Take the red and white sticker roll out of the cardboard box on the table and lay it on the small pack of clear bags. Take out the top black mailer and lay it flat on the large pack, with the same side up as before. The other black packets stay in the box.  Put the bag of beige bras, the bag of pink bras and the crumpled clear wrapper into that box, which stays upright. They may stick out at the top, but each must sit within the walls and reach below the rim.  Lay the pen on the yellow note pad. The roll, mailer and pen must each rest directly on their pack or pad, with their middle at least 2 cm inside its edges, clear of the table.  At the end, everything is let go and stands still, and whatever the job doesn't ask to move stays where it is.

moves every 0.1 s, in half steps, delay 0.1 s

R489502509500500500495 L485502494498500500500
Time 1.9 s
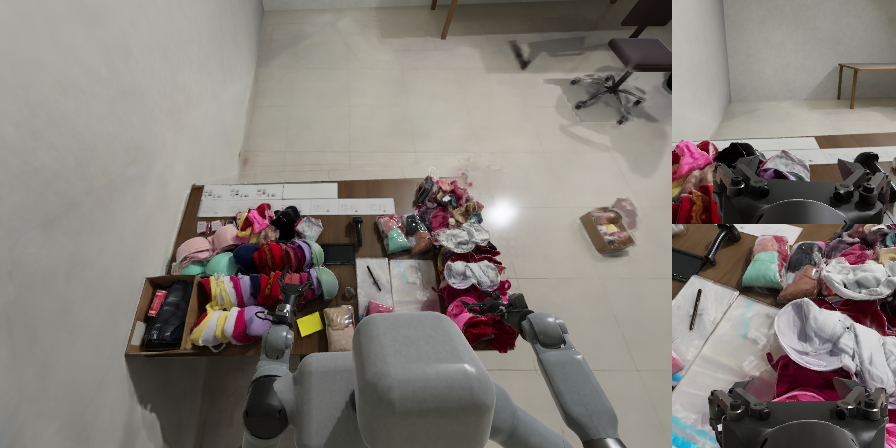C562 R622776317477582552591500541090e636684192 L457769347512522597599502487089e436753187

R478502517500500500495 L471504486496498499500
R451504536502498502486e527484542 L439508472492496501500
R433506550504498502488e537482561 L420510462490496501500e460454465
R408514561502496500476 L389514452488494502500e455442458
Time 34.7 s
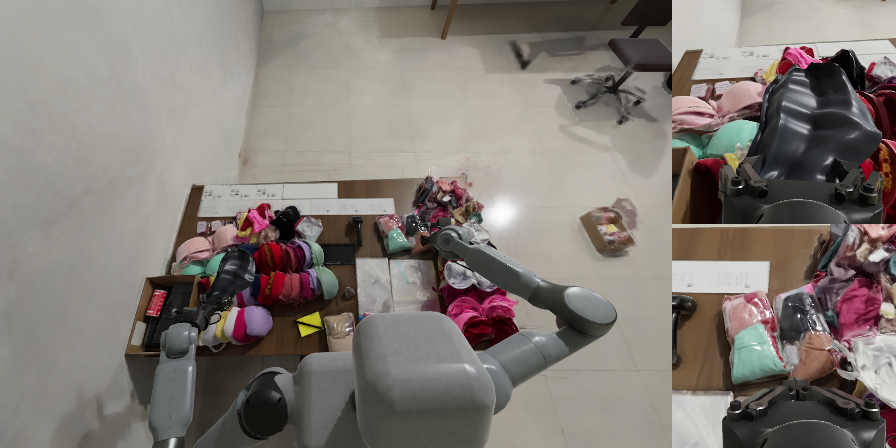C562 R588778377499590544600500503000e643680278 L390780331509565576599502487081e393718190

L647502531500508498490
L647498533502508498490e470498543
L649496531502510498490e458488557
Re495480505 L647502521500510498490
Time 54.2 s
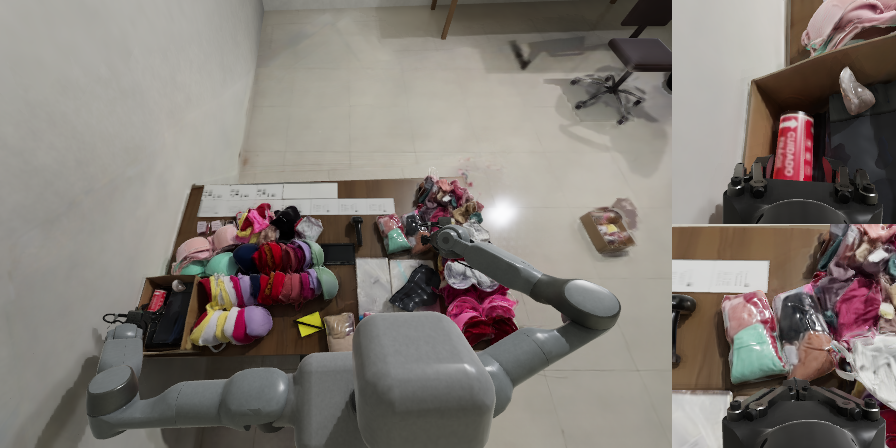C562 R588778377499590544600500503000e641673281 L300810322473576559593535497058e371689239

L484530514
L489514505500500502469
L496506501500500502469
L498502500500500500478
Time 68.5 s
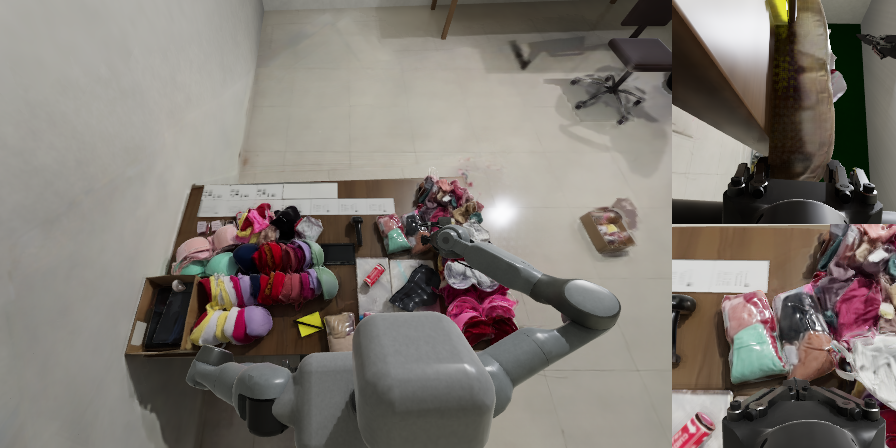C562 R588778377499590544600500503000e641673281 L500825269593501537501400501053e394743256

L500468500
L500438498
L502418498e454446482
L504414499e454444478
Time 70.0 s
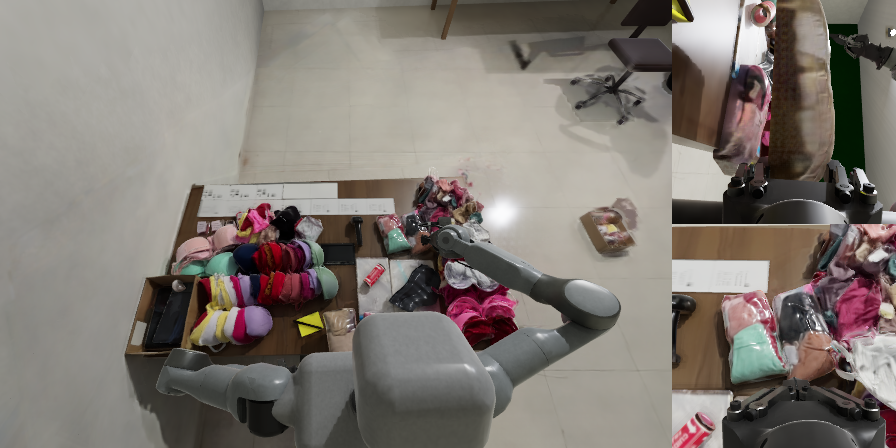C562 R588778377499590544600500503000e641673281 L500802269593501537501400501053e381725252

L475444505
L463422507
L434412512499500506490
L414408513500500514490
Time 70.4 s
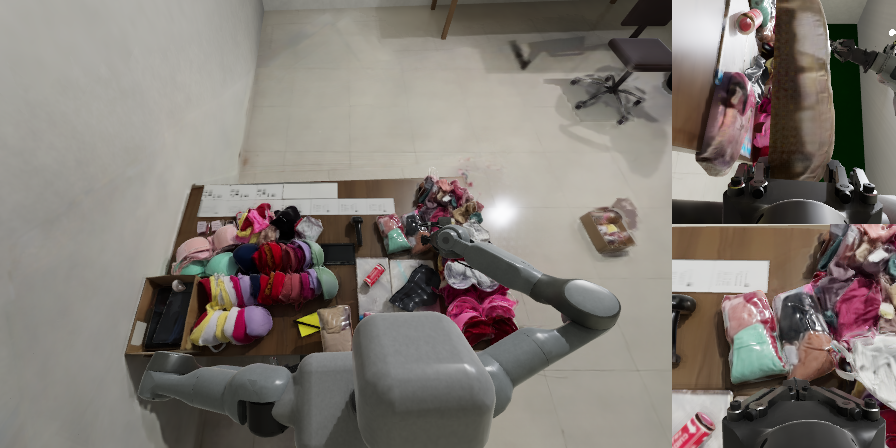C562 R588778377499590544600500503000e641673281 L491789270593503537503400501053e375709246

L391426514501500526490
L383442515499502536490
L372458520499502538490
L370466522501500536490
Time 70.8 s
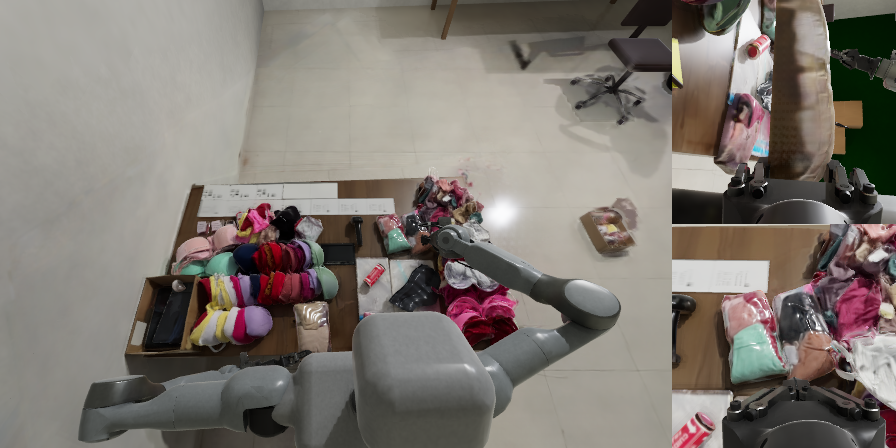C562 R588778377499590544600500503000e641673281 L467777272590526535526404503053e372678231

L366478521501500536490e533382450
L366480519499502536490e534396468
L363486515497504538490
L359490516499502538490
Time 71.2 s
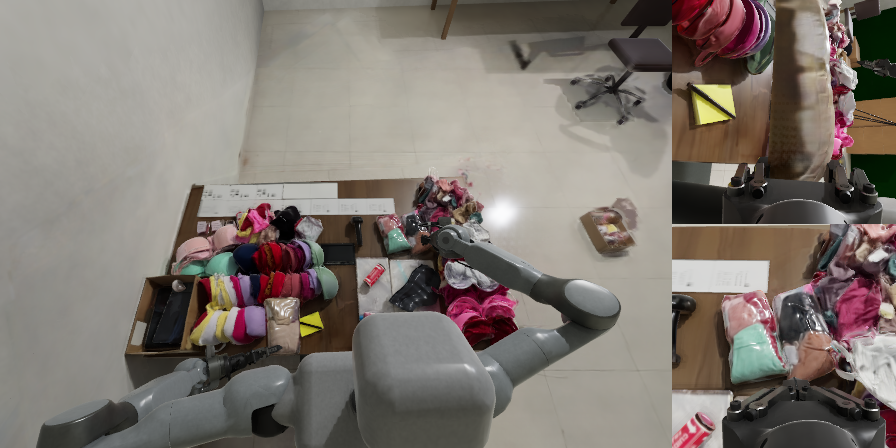C562 R588778377499590544600500503000e641673281 L440773275581548533550414502053e378656220

L357492518499500540490
L357492518499500542490
L356492520499500542490
L356494520497500542490e522460505
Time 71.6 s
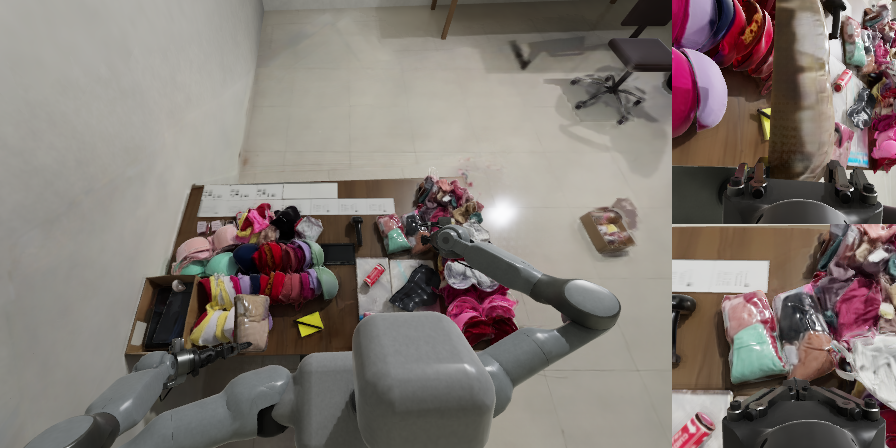C562 R588778377499590544600500503000e641673281 L412771278564569532573431503053e384645215

L355496518497500542490e516466514
L355498516497500540490
L355498516497500540490
L355496518497500540490
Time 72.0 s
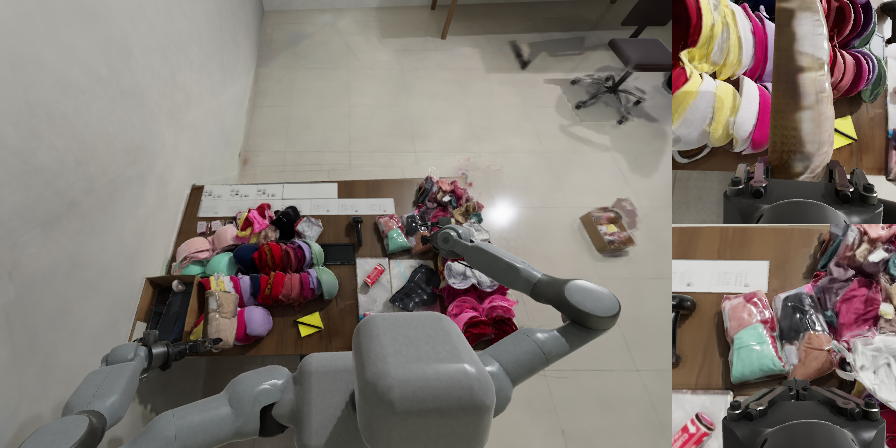C562 R588778377499590544600500503000e641673281 L383771281542585530589455504053e387640216

L354494520497500540490
L353494518497500540490
L359494518497500538490e494494530
L363496517497500538490e494498533
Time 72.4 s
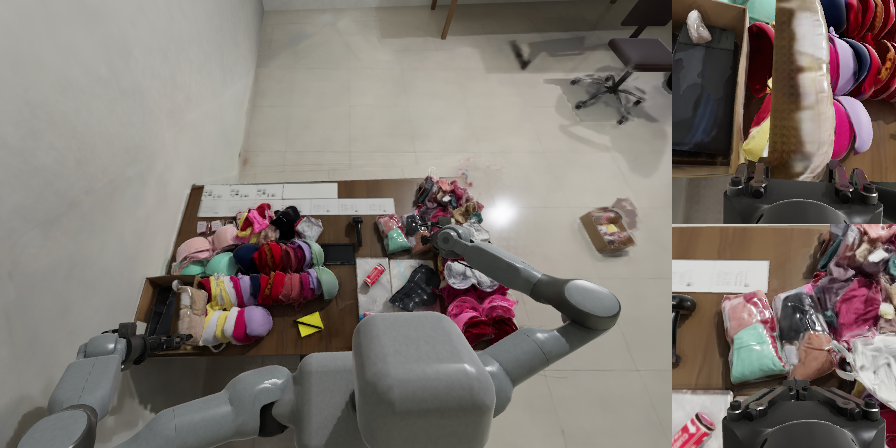C562 R588778377499590544600500503000e641673281 L355770284517594528598481504053e387640219

L381510515497500536490
L400524513498500534490
L438548510500500518490
L465566508
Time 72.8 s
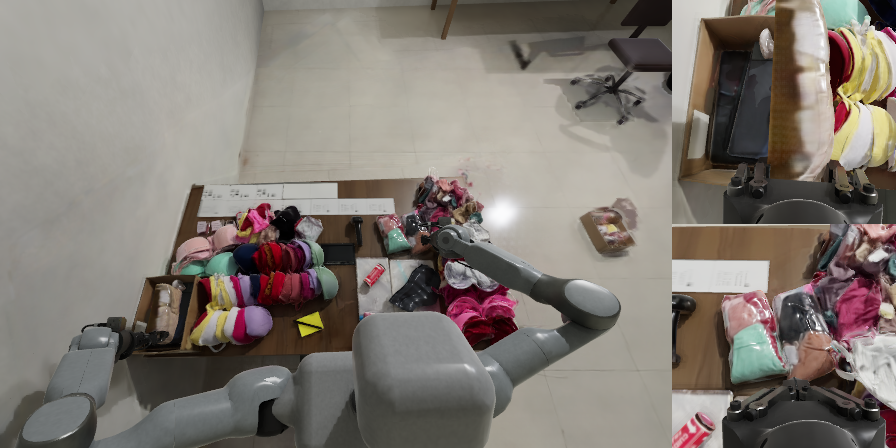C562 R588778377499590544600500503000e641673281 L335775287497596527600502504053e383643223

L484578498
L493578495
L499574496
L499570496
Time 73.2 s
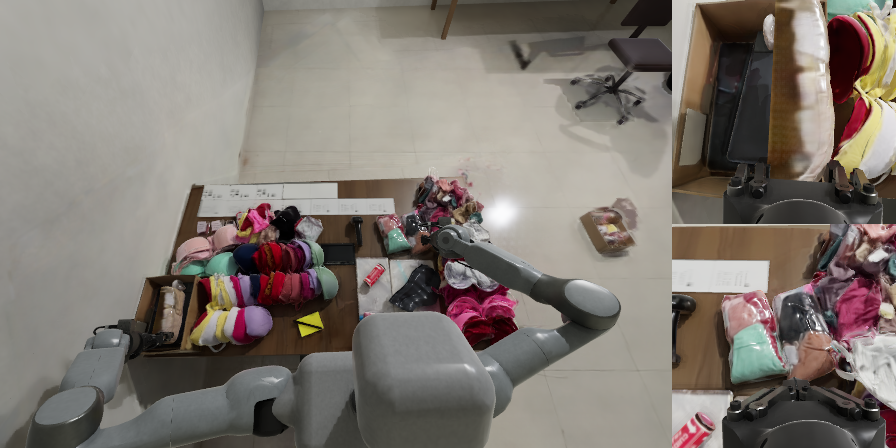C562 R588778377499590544600500503000e641673281 L334790287497596527600502504053e378652226

L496550498
L496536498
L494520497500500502518
L495510495498500502518
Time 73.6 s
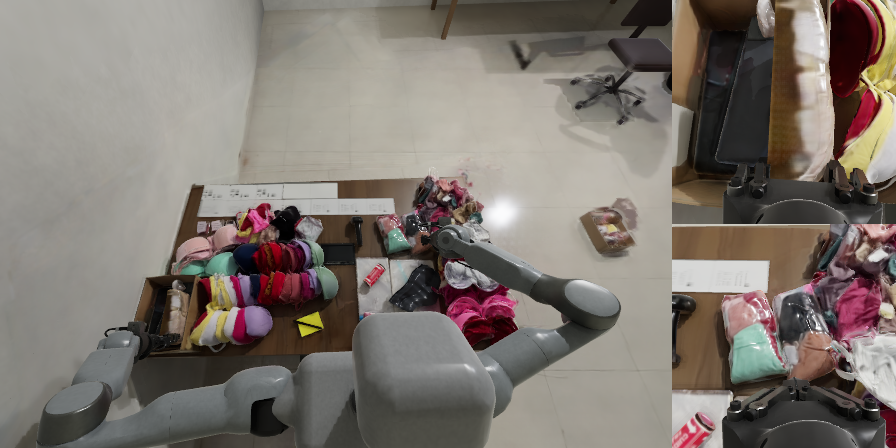C562 R588778377499590544600500503000e641673281 L334798288497596528600502504056e376658228

L495504495498500502513
L496502499
hold
hold
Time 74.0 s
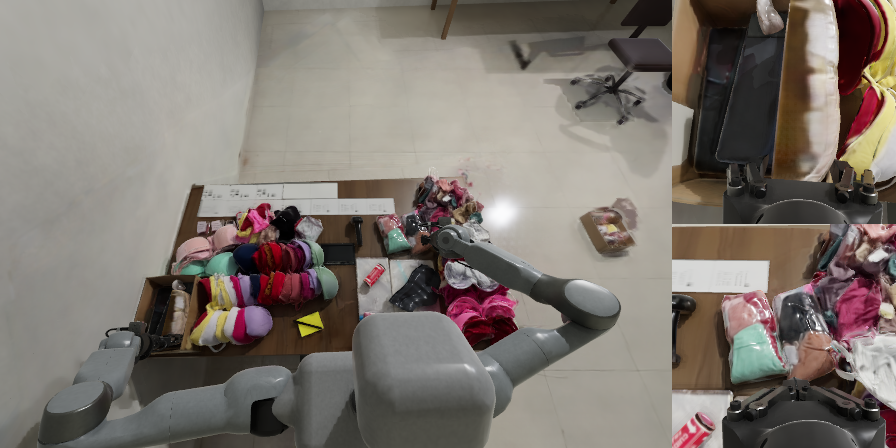C562 R588778377499590544600500503000e641673281 L334799287496596527600503504069e376658228

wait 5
L501486496
L501470492
L502440482
L505418478
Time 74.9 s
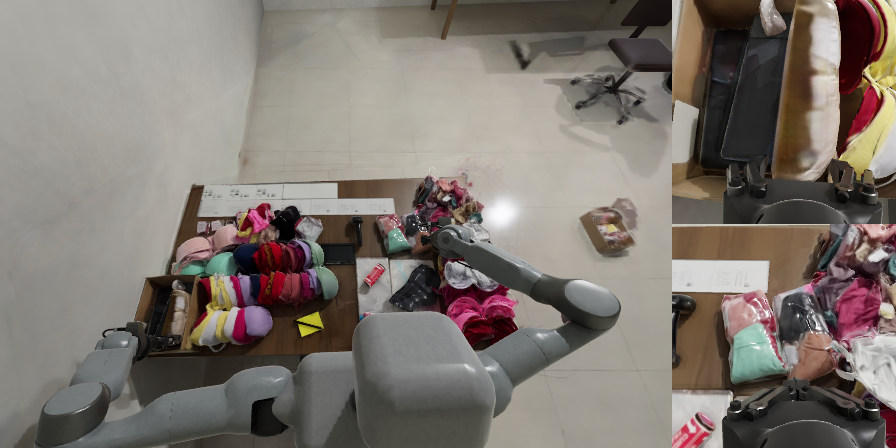C562 R588778377499590544600500503000e641673281 L334793285496596526600503503069e378652227

L520398470501498496500
L537390464501498494500
L581430466501488478505
L623474469503478462505
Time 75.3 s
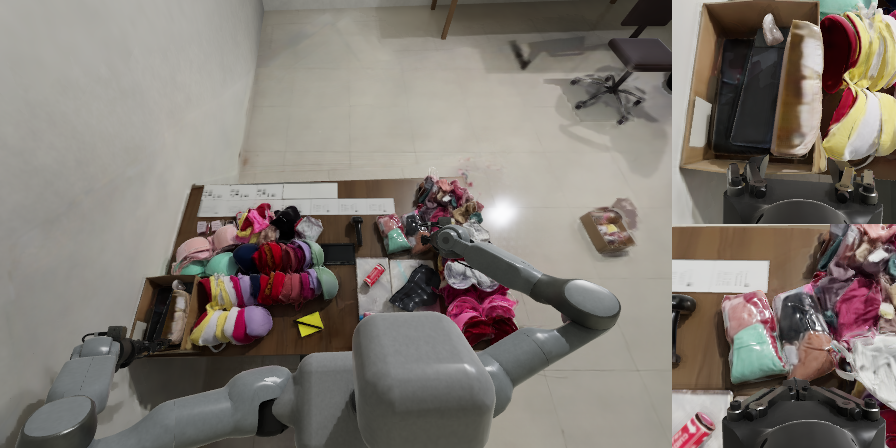C562 R588778377499590544600500503000e641673281 L340773279500596527600497508070e386639222

L645506470502478456507
L639510471501478458505
L642514474501478458507
L643514472501478458505
